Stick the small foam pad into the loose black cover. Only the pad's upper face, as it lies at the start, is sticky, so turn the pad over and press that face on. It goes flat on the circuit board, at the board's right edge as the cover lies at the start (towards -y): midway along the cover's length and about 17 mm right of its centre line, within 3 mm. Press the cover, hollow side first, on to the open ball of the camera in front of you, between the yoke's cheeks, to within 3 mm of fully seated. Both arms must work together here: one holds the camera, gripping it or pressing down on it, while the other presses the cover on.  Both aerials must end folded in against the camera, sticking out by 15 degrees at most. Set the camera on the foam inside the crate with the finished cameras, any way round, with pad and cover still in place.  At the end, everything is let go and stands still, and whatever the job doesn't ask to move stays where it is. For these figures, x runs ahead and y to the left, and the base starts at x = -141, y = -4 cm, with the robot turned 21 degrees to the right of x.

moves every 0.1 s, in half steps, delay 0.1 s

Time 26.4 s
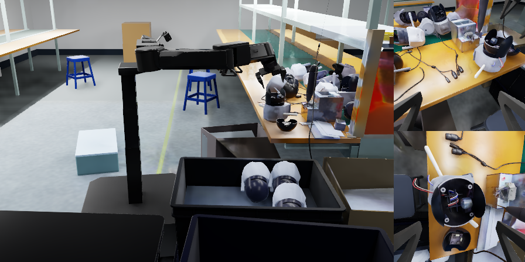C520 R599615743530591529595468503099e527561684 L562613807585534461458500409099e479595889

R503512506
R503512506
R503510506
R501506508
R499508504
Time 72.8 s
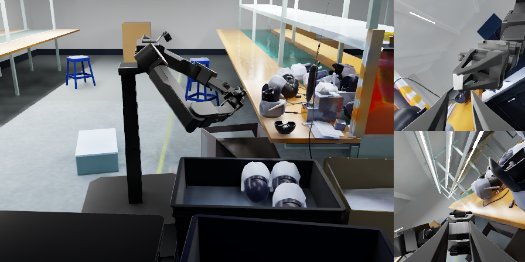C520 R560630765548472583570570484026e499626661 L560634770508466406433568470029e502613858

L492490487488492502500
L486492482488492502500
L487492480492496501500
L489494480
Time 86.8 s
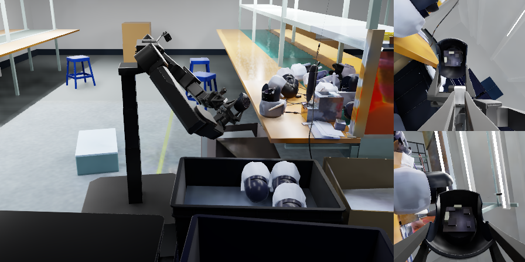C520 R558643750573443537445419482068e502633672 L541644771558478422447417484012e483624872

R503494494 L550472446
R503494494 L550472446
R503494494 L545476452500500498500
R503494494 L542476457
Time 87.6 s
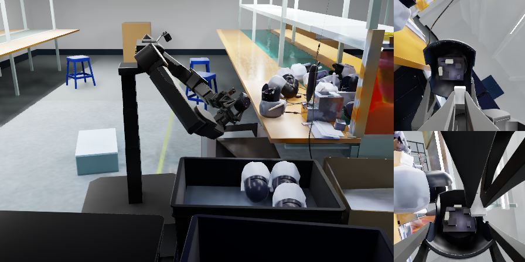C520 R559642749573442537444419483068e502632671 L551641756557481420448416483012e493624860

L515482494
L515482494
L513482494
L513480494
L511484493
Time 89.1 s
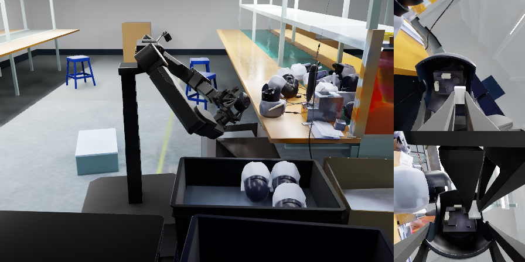C520 R559642749573442537444419483068e502632671 L556637754557480421447417483012e497623858

L509500491
L507498493
L507498491
L507498491
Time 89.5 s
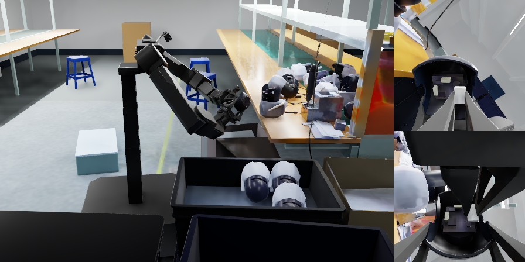C520 R559642749573442536444419483068e502632671 L557637752557480421447417482012e498623856

L507498491
L505500493
R500504502 L505500493
R499504504 L505498495
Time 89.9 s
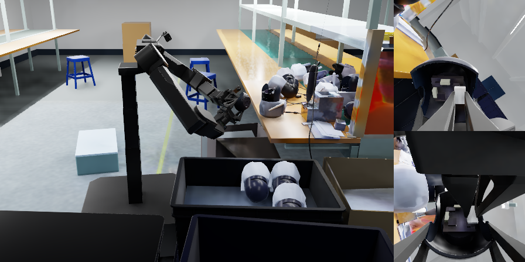C520 R559642749573442536444419483068e502632671 L558637751557480421447417482012e498623855

R497504506 L505500497
R497504504 L503500496
R500504502 L503500496
R499504504 L502500498
R497504504 L502500498
R498502502
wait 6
L502500498
L503500496
L505500495
R498504502 L505500495
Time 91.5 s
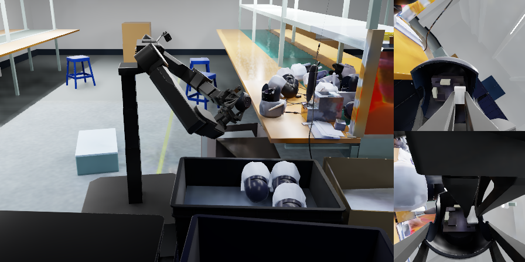C520 R560641748573442535444419483068e502632671 L559636750557480421447417482012e499623854

R497504504 L503500496
R497504506
R497504506
R497504506
R497504506
R497504506
R497504506
R495504505
R497504506
R495504505
R495504505
R495504507
R497504506
R495504505 L502502498500500500506
R495504507
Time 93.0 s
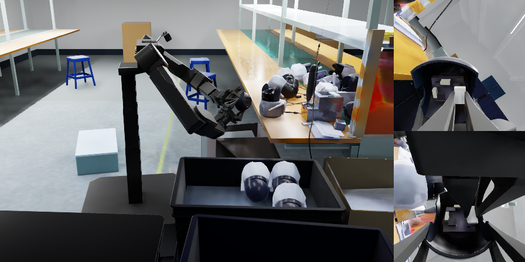C520 R560641747573442535444419484068e502632670 L559636750557480421447417482012e499623854

R495504507
R495504507
R495504505
R495504507 L502500498500500500514
R495504507
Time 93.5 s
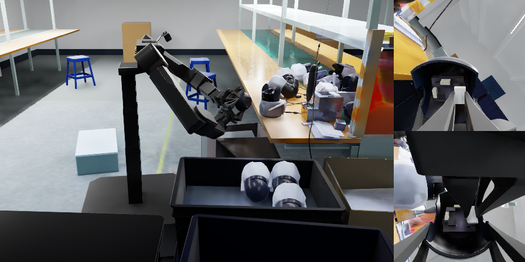C520 R560641748573442536444419484068e502632670 L559636750557480421447417482015e499623854

R497504504 L498502502500500500506
R497506506 L491500505
R497506506 L484504516
R497506504 L478508529
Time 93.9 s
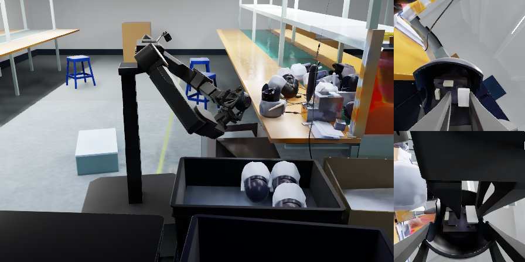C520 R560641748573442535444419483068e502632670 L560637750558481421447417482022e499622855

R497504504 L465506548508500503500
R502504498 L453506560517502506500
R505502493 L442486573533508511500
R505502493498502500490 L437464574543512514500
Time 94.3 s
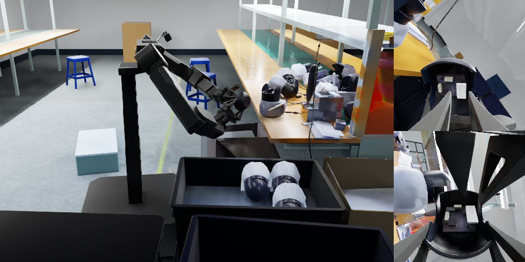C520 R559641749573442536444419482068e503632671 L556636758559490420450417474022e496618862

R504500499485500494490 L443448561547516512540
R503496505473498488490 L454454544548516515540
R502484512456496480490 L472462527550516517540e500416528
R504474513445496474490 L487464518550516517540e509428509
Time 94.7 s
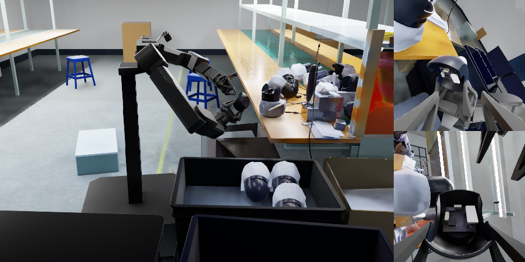C520 R558643753569444546440420493068e503630670 L550629769550527418457426449060e494597876

R502468512443494472490 L504460519546510514534
R498470516441494472490 L510456515547510512518
R498472518441494472490 L507458505549516513505
R495468520443492472490 L509476511552514515500e534434458
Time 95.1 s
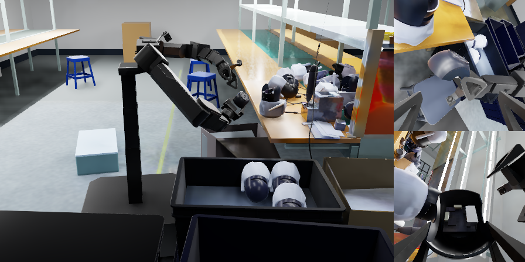C520 R559640758557461573425440526068e507617663 L549619772535564431458445428099e499577872

R497468520443492472490 L517486521552508515500e531446454
R495468520443492472490 L518480513544506518500
R494468517447494473490 L521488507537506509500
R494470517449494475490 L528508504528502504500
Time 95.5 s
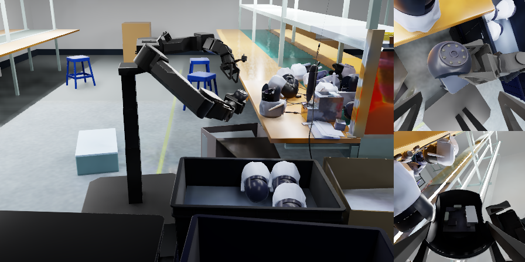C520 R559637763549484586415467542068e509607659 L551615773524585452457465417099e505566864

R492476513462494483490 L516552502515500508500e522526473
R495476507478496487490 L515568494508498503500e521552481
R498490500489500492490 L501568492501498508500
R501494494 L497548494
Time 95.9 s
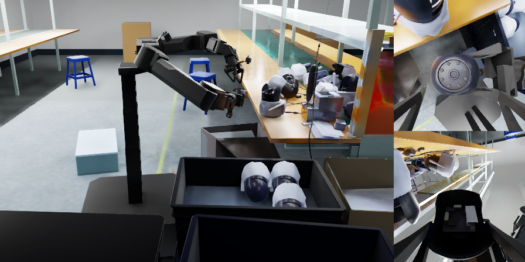C520 R557634767545501589411487544068e512599658 L555622771521590461457473414099e509564857

R501496492 L502528502
R503496490 L501522506
R503496490 L497520506
R503498490 L495520505
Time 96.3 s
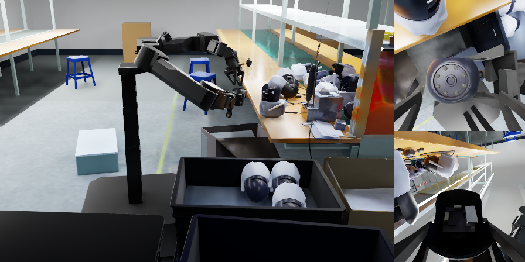C520 R557634766545501589411487545068e512599658 L556622771522589461457473414099e510566856

R503498492 L495520505
R503498496 L495522505
L495518505
L497512506
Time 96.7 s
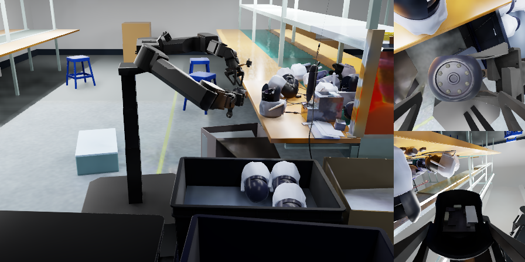C520 R558634766545501589412488545068e511599658 L556624771521590461458472414099e510566856

L499506506
L499504504
L499506504
L499506504
L499504504
hold
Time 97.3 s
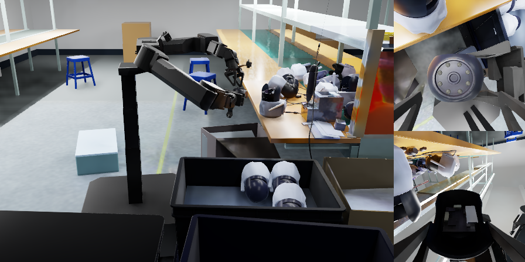C520 R558634766545501589412488545068e511598657 L555624771521590461457472414099e510567856

hold
hold
hold
hold
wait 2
